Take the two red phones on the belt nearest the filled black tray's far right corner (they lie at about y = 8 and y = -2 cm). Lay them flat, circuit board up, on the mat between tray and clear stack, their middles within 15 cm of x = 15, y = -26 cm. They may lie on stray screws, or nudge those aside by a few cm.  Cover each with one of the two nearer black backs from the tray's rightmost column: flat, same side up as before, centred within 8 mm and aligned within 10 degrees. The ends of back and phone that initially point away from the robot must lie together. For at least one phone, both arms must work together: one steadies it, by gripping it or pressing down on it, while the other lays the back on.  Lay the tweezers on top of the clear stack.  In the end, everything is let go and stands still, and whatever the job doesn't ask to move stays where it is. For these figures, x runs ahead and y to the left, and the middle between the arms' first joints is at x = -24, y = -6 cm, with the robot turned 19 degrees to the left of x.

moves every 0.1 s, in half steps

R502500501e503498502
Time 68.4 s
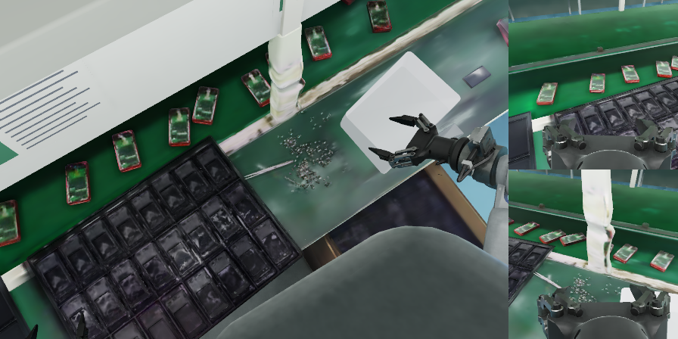C570 R569714349436557552560496580090e606698224 L405716248481555581597499523089e476675123

R503498506500498496500e518490505
R508496514500494491500e538478515
R510492519502490488500e556464523
R510492527503488483500e569452528
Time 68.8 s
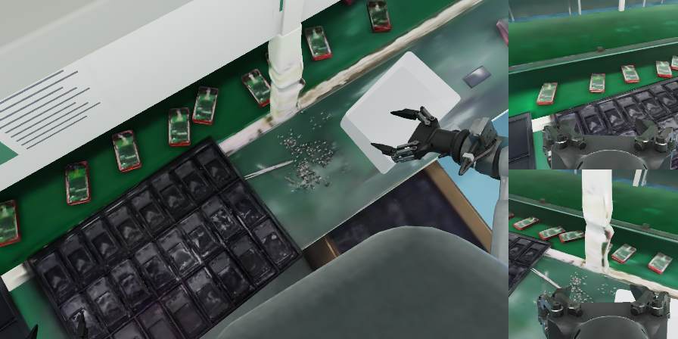C570 R571713352437560550556491582090e614693228 L405716248481555581597499523089e476675123

R506494529503486479500e579438538
R499494534502482476500e587426550
R490496533500478475500e588412564
R480500535500476475500e585400576
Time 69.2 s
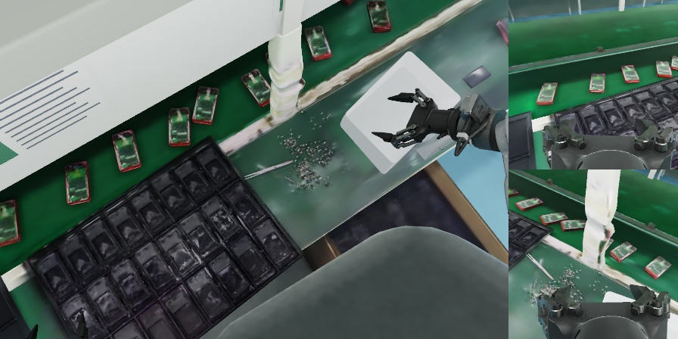C570 R570711359441568544544482588090e629678238 L405716248481555581597499523089e476675123

R469508535499474474500e577390590
R457520531496472475500e565384604
R444530526494470474500e549382616
R435542518494468474500e531382628
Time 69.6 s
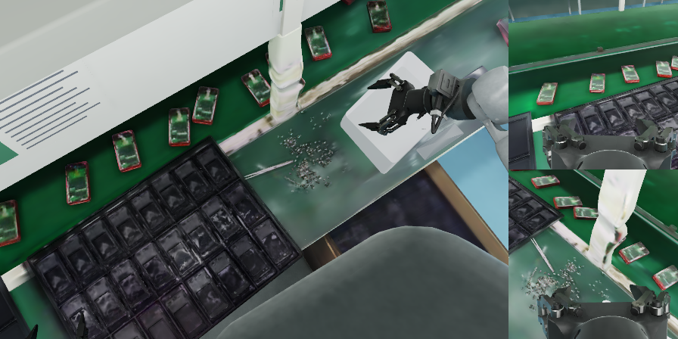C570 R560715365446578532524477594090e641656258 L405716248481555581597499523089e476675123

R424552507493466475500e510386635
R420566496490468478500e490396639
R415576484487470479500e469408643
R412586473487470479500e451422642
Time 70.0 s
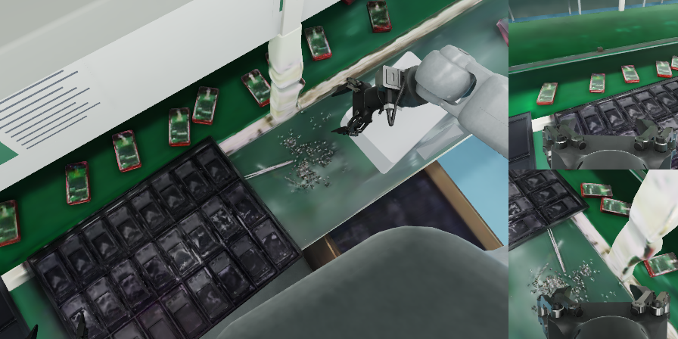C570 R546725365451585519504481598090e640638281 L405716248481555581597499523089e476675123

R412592461489470480500e436438636
R416596450488470481500e423454627
R419598436486472485500e416470615
R428594433487476486500e412480602
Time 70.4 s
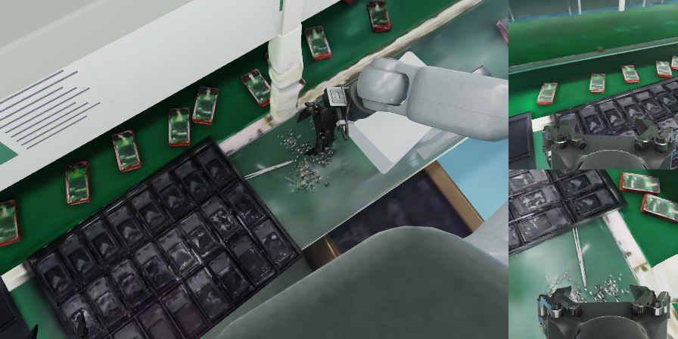C570 R528745355460591502482491598090e624628308 L405716248481555581597499523089e476675123

R436586434490478490500e414490587
R444578433492480491500e419500573
R457568438492484491500e427506560
R465556445492488493500e437508545
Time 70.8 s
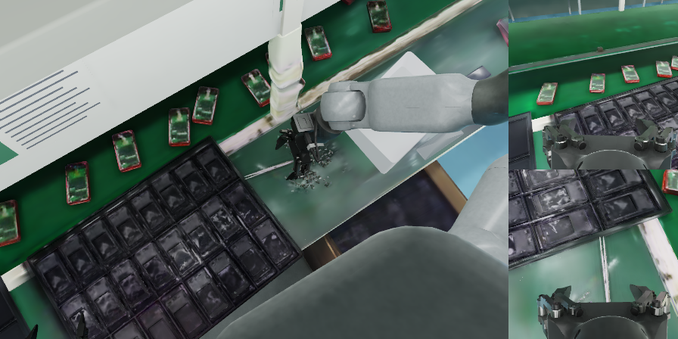C570 R517759343465593492471498596090e610628322 L405716248481555581597499523089e476675123

R476542461494490494500e454508532
R487526474498494496500e471506518
R494510490e489502507
R499504495
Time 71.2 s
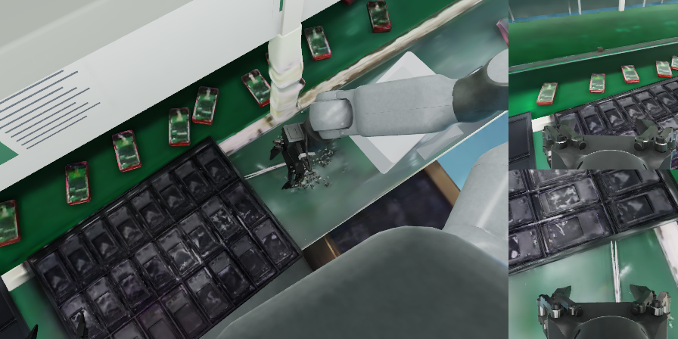C570 R515764339467594489468499595090e604629325 L405716248481555581597499523089e476675123

hold
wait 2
R492500509498502499500
R487500518
R490500522500502500500
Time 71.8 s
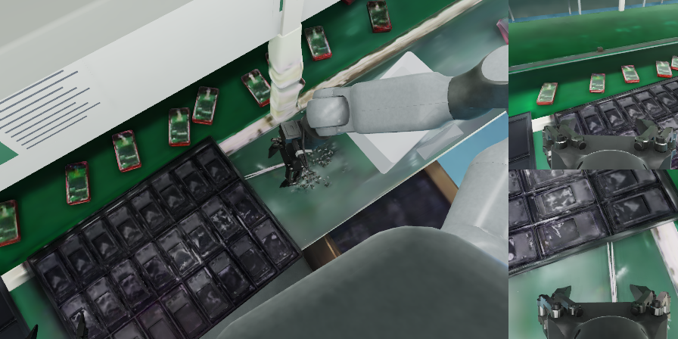C570 R513764341467594489469500595090e603629326 L405716248481555581597499523089e476675123

R491500516
R492500514500504500500
R490500513
R493500512
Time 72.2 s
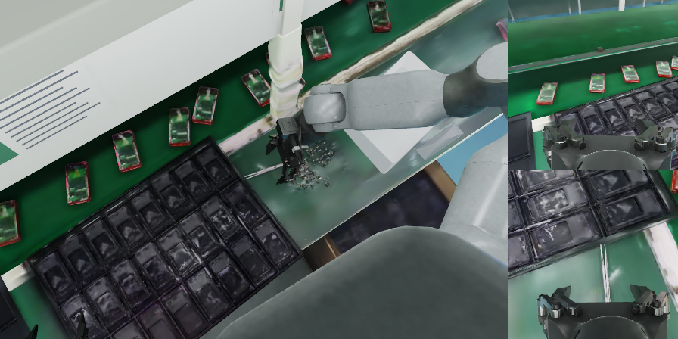C570 R512764343467594489471500596090e601629327 L405716248481555581597499523089e476675123

R495500513
R495500513500502500500
R494500510
R495500509
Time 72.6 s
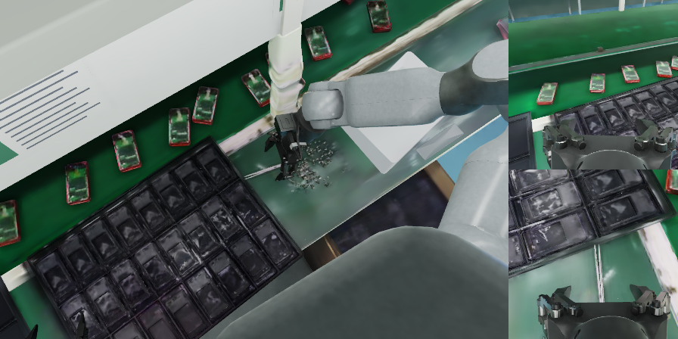C570 R511764345467594490472500596090e600629328 L405716248481555581597499523089e476675123

R497500505
hold
hold
hold
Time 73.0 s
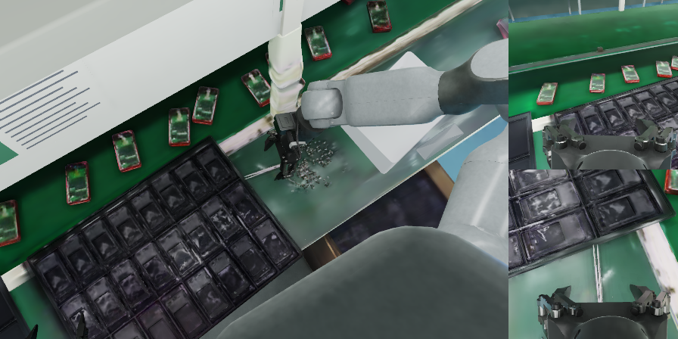C570 R511764346467594490472500596090e599629328 L405716248481555581597499523089e476675123

R502502501500502500460
R504506500500502500460
R508508502500502500460
R507506504500502500466
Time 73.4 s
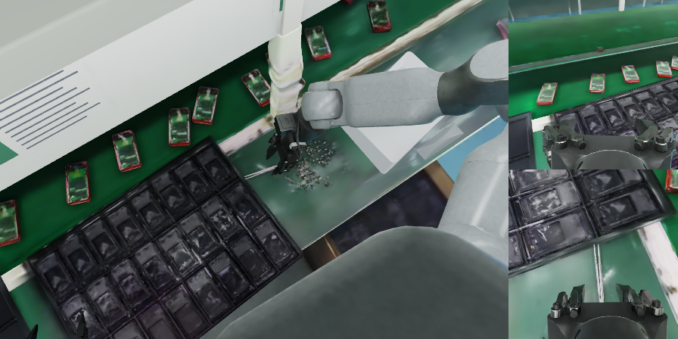C570 R511765346467594490472501596043e599630328 L405716248481555581597499523089e476675123

R509508505502502501478
R510508503502502501489
R512510502
R508508502
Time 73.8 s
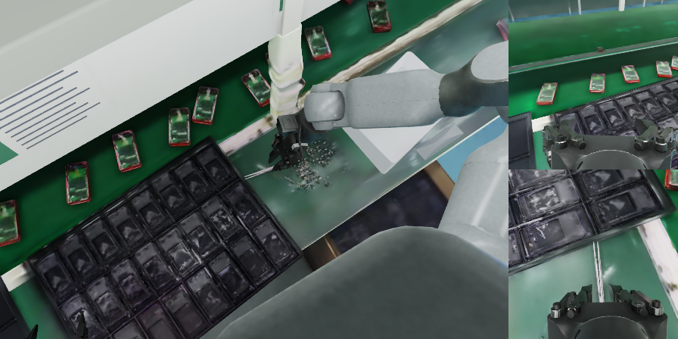C570 R512766346466594490473500596027e600630328 L405716248481555581597499523089e476675123

R510508503
R510508503
R511510504
R510508503
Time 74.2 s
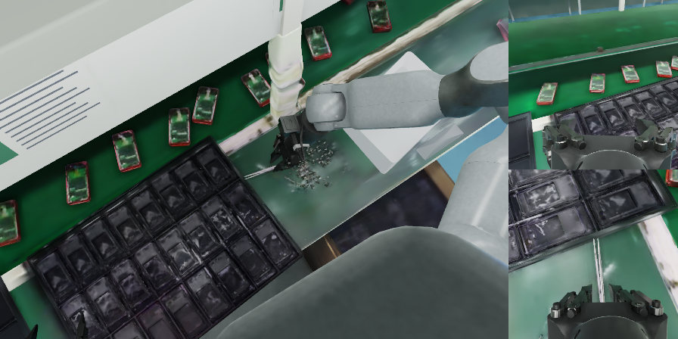C570 R513767346466594490473500596027e600631328 L405716248481555581597499523089e476675123

R507508504
R505508503
R505508503
R503508502
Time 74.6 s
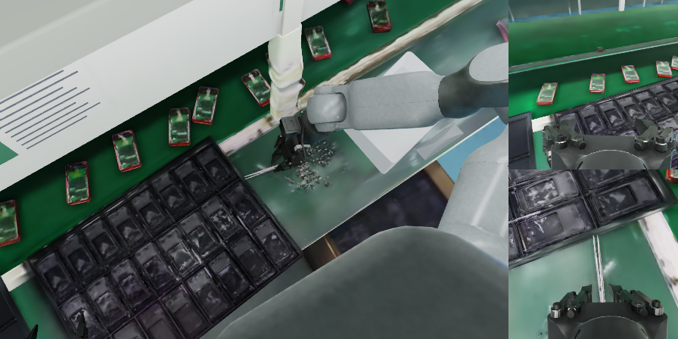C570 R513769346466594490473500596027e600631328 L405716248481555581597499523089e476675123

R501508503
R502508501
R502506501
R502506501
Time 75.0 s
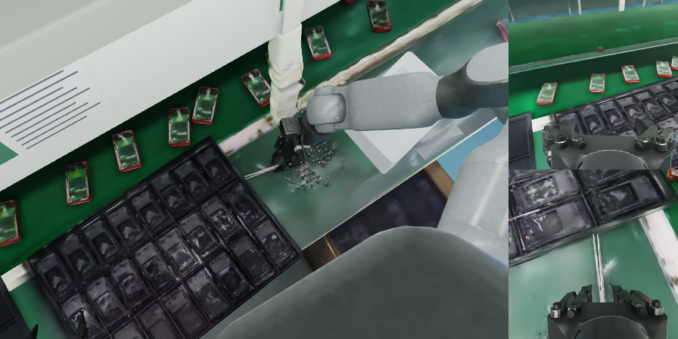C570 R514770346466594490473500596027e599632328 L405716248481555581597499523089e476675123

R501508503
R502508501
R500500500
R500500500
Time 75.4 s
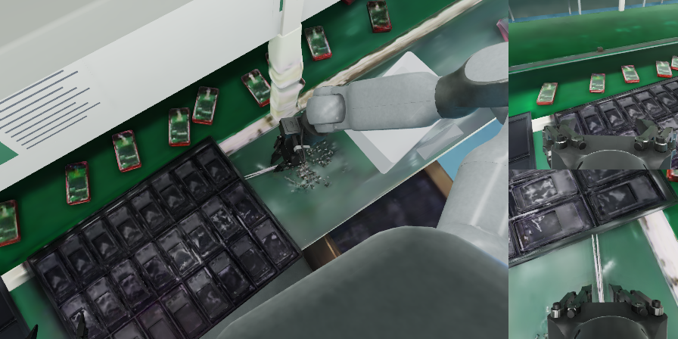C570 R513770347466593491473500596027e599632328 L405716248481555581597499523089e476675123

hold
R500498500
hold
hold
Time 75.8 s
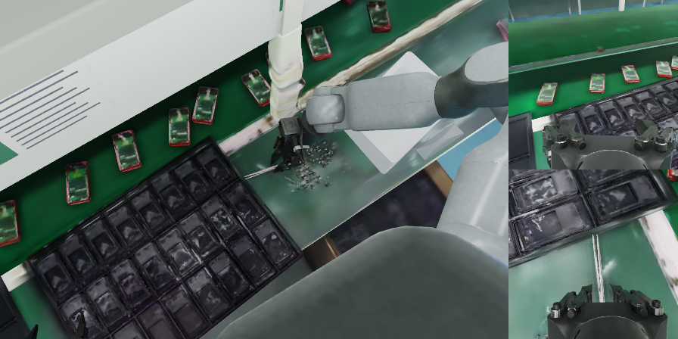C570 R513770346466594491473500596027e599632328 L405716248481555581597499523089e476675123

hold
hold
R502500501500500500474 L500500500500500500492
R502500501499500502474 L500500500500500500492
R502500501500500500484 L500500500500500500494
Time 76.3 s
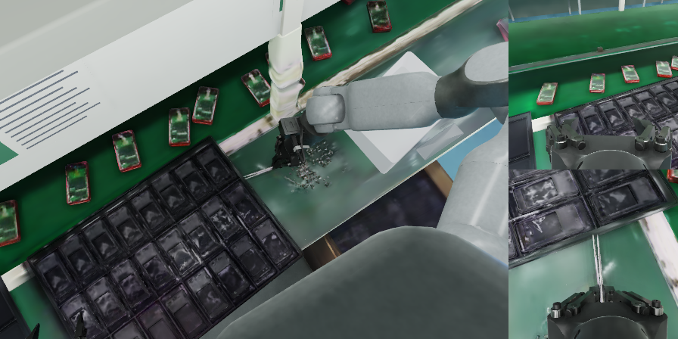C570 R513770346466593490473500596008e599632328 L405716248481555581597499523082e476675123

R503502502500500500494
R500500500500500500494
R500500500500500500494
hold
R500480500 L504508521
R500462500 L508514542498502499500
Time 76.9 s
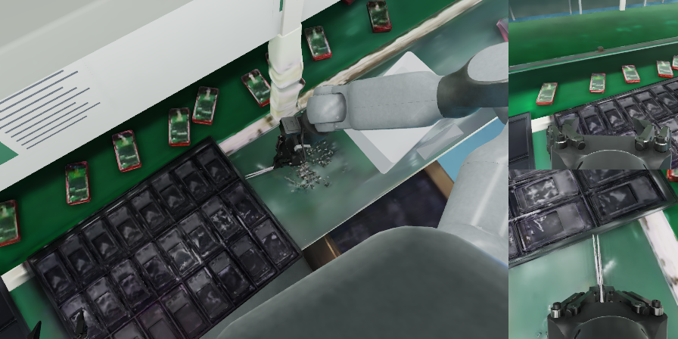C570 R514768346466594490473500596008e600631327 L406718251481556581597499523082e473677124

R504446505 L512518560e436524514
R509440505 L511520566497504501500e427524516
R517440510 L518524565497506498500
R523444513 L515522566
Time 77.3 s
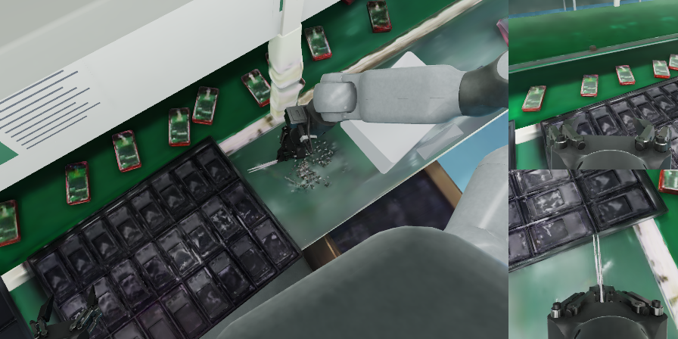C570 R516758347466594490473500596008e606627324 L408721262483557580598499521082e462682128

R532450516 L512524567498502499500
R537454516 L514524568497504501500e380488517
R541458517 L516526564495506501500
R543460518 L516526564
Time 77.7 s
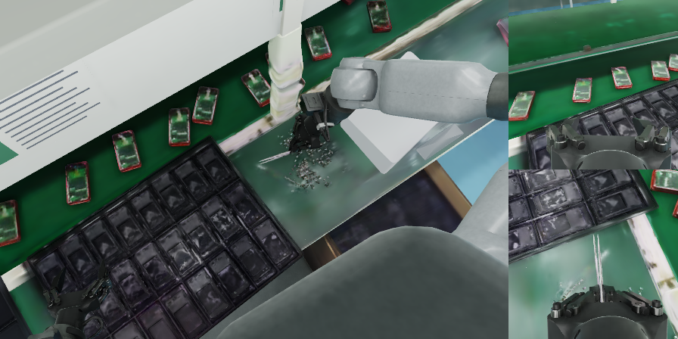C570 R524748350466594490472500596007e615625317 L410726277484559579598500519082e440684135

R546466520 L514524564498504499500
R545470521 L514526564497504498500e416504554
R552476523 L514526564e418502559
R553480524 L516524564497504501500
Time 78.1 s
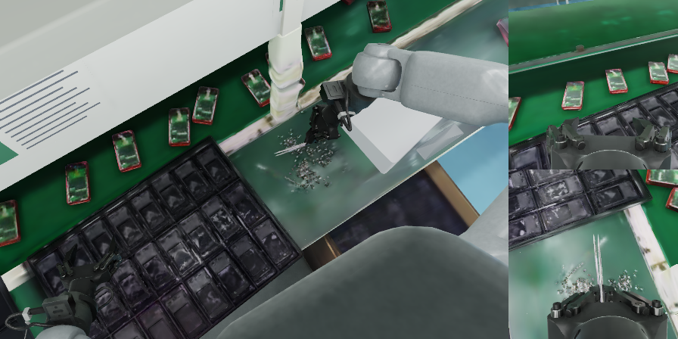C570 R534743353466594490472500596007e622625311 L413731290486560579598500518082e425686146

R555488525 L519526564496506500500
R555492525500504500494 L516524564e449512570
R558496524 L517526563497504501500
R558498524 L522528563
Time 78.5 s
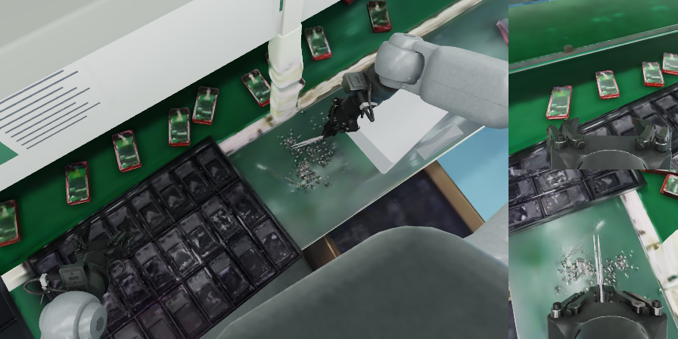C570 R545742357466594490473500596007e627627305 L417736303488562578599500515082e416689160

R559500522 L522526563497502501500e468512572
R559500522 L523526561496504500500e466506572
R556500523 L521524560
R558500524 L523526561497502501500
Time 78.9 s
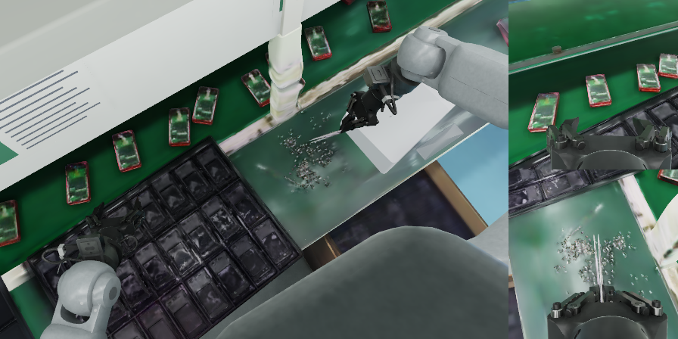C570 R557742361466594490473501596007e630629302 L421740316490563577599500513082e413693175

R558500524 L526528559496502500500e487510571
R558500524 L524526560496504500500e487504571
R558500524 L525526561
R558500524500504500494 L529528558
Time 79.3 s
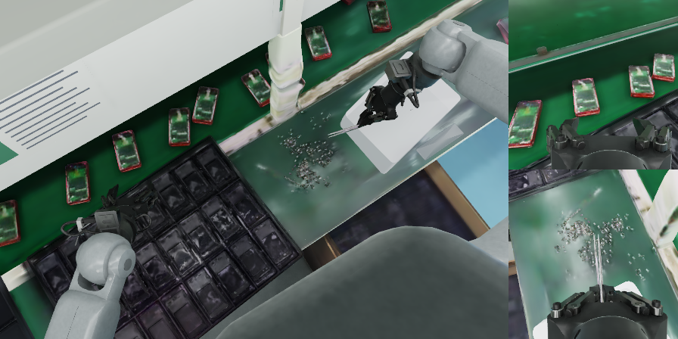C570 R569742365466594490473501596007e631630299 L427745328492564576599500511082e412696189

R558500524 L530528556496502500500e498502568
R556498523 L528528555e489492572
R556500523 L524524560497504501500
R559500522 L533528556
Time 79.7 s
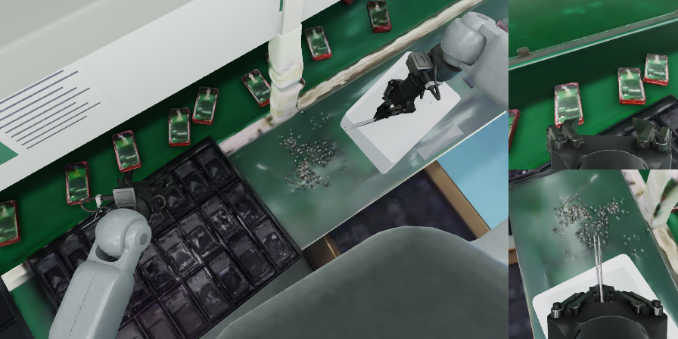C570 R580742370466593490474500597007e632630299 L434751340494566575600500509082e413696203

R560502520 L527526557497502501500
R557502521 L530528556497502501500e501488572
R558502519 L527528557496502500500e495480573
R557502521 L523526557496504502500
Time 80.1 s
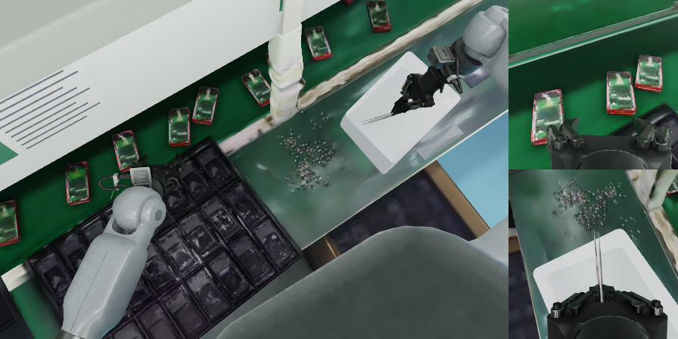C570 R591742374465593491474500597007e631630300 L440755352495568574600499507082e415695216

R554506519 L525524553
R544508516 L520524541497502501500
R535508511 L515520534e496476551
R519506506 L504510521e483470538
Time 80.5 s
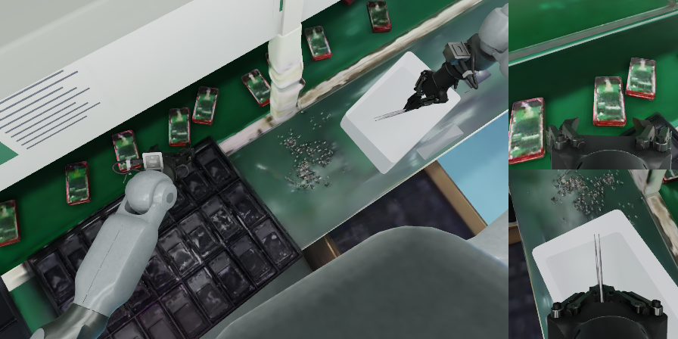C570 R599743376465593491475500597007e629629303 L445759360497568573600498506082e417694226

R513510505 L500508516
R510514506 L507510516497502501500
R513514505 L511510518e497482530
R510512503 L507506516e490476529
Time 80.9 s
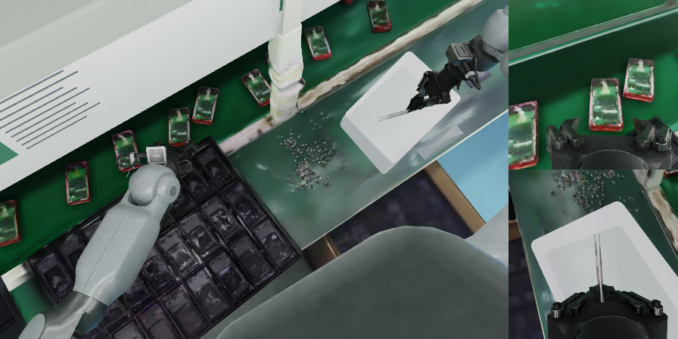C570 R602746377466593491475500597007e627628305 L446761364497569572600499505082e416690232

R507510504 L500504512
R505508503 L504504509
R505508503 L504504509
R505508503 L504504509e493480521
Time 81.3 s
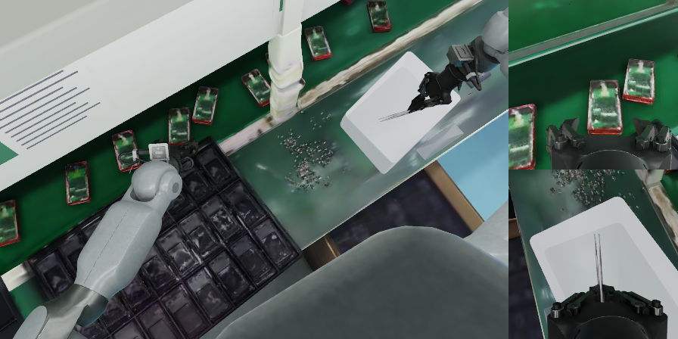C570 R603747378466593491475501597007e626628306 L447762365497569572600499505082e416688235

R505508503 L504504509e491474525
R502506504 L500502509
L499502502
L502502501
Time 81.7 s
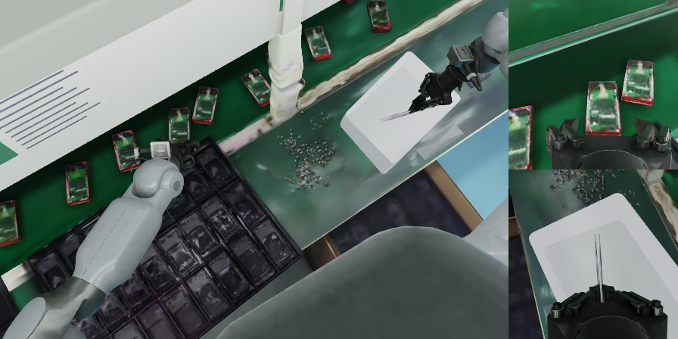C570 R604748378466594490475501597007e625628307 L448762367497569572600500505082e415685237

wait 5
R500500500501502498514
R500500500500502500509
R497498498501500503506
R504500498
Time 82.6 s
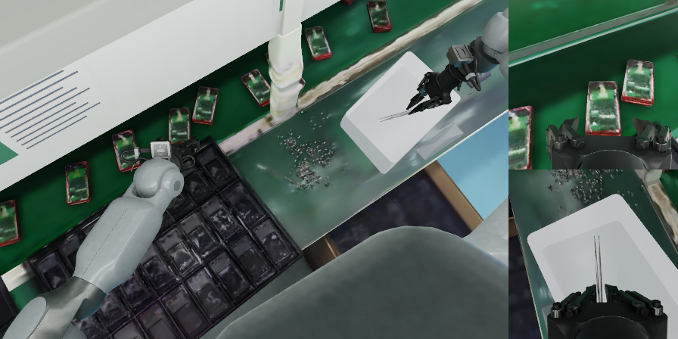C570 R604748378466594491475500597016e626628307 L448762367497569572600500505082e415685237

hold
hold
R495476497
R492454493
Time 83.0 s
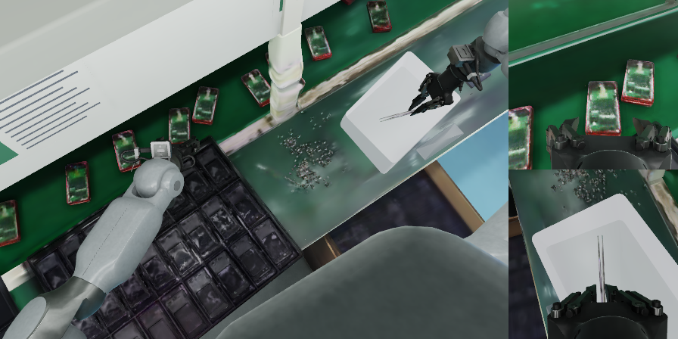C570 R604746377467594490475502597016e627628305 L448762367497569572600500505082e415685238

R469456485506486501500
R454470471509472500500 Le490482510
R441484457508468502500 Le486478513
R442494456506468501500 L494498499
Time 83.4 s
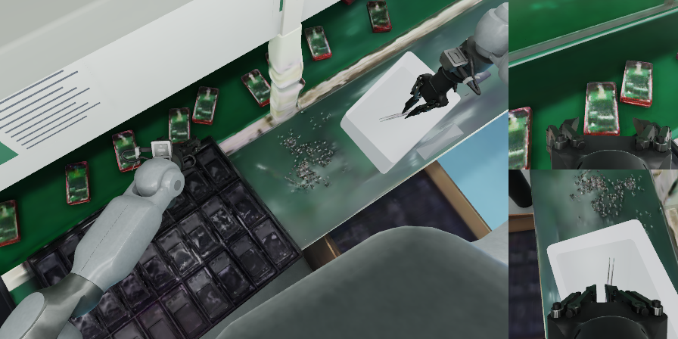C570 R598741372470595489460498592016e633631297 L448762367497569572600500505082e414683239

R443498451506468501500 L497502498
R442498453507468500500
R443498451507468500500
R443500451506468501500 Le489478512
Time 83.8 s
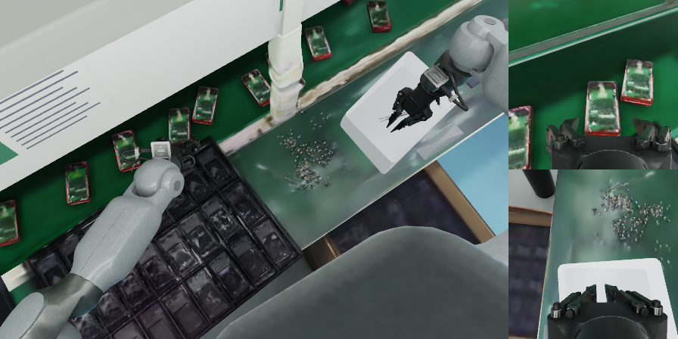C570 R587741362474596487440495580016e636633292 L448762367497569572600500505082e414683239

R444502452506468501500 Le488476514
R446504453507468500500 L496498500
R444506452505466499500
R445508450505466499500
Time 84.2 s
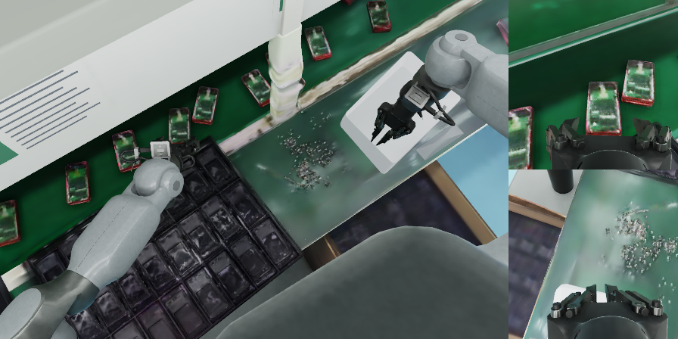C570 R576742352479597486421492561016e637634290 L447762367497569572600500505082e413680240

R445512450505466499500
R445514448505466499500
R446516449505466499500 Le494484510
R446516449505466499500 Le493482512
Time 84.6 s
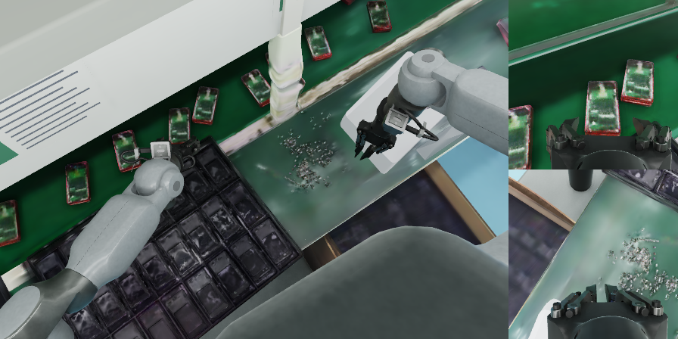C570 R567744344483598486410490543016e636633292 L448762367497569572600499505082e412679241

R448520450506466497500
R448522450505466499500
R449522448504466498500
R451522449505466496500
